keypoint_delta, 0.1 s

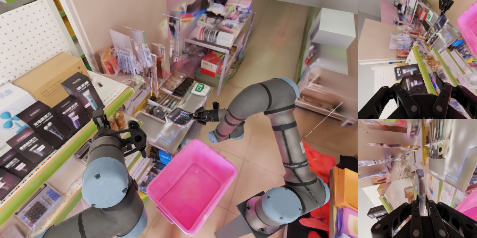R 75 879 698, -95 26 14, 23 95 -23, 20. L -233 482 339, -34 53 77, 22 85 -49, 86. Camera 1186, 0 79 61, 100 0 0

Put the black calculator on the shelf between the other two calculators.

R484446443502501494491465505 L500500500499496502501504498
